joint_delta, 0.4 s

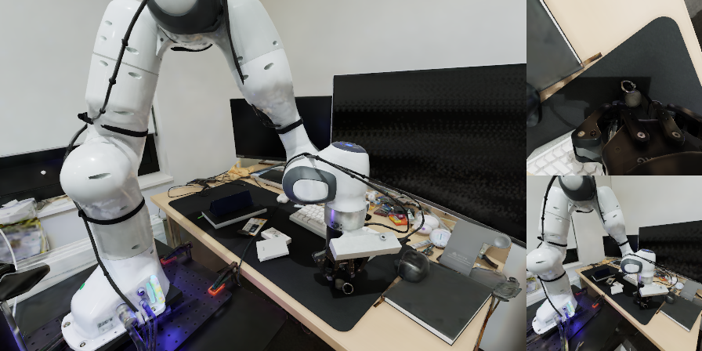R joints -36 21 -14 -139 17 159 -109, 299 -386 16, 0 0 -100, -68 74 0, 34. Camera -225 -551 489, 76 56 -33, 58 -81 -4

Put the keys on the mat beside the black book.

R502495498498497497503486
